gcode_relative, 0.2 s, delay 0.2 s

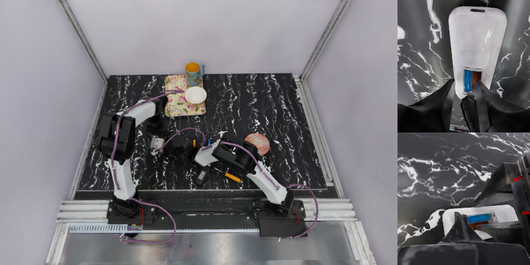R 286 233 40, 33 92 -21, 88 -22 41, 0. L 332 239 32, 9 16 -98, 0 -99 -17, 28. Camera -176 14 958, 50 1 -86, 0 -100 -1

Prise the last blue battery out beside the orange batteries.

T1 G91 G1 X0.0 Y0.0 Z0.0 A-0.1 B0.1 C0.0 S0.0
T2 G91 G1 X0.2 Y-0.3 Z-0.1 A0.0 B-0.1 C0.0 S27.5
